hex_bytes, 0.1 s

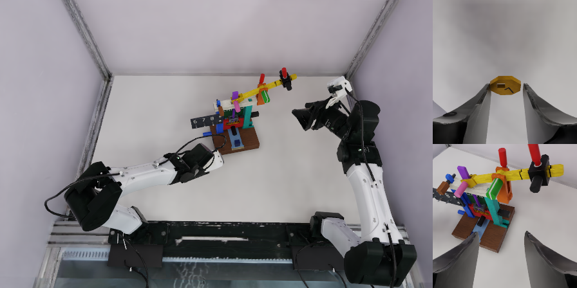R 257 668 503, -56 14 82, 83 10 55, 50. L -120 924 421, 6 85 53, 37 48 -80, 33. Camera 990, -1 87 49, 100 1 0

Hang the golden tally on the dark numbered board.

8008008008008008006DF8A07A781E8CD8707F7FFF
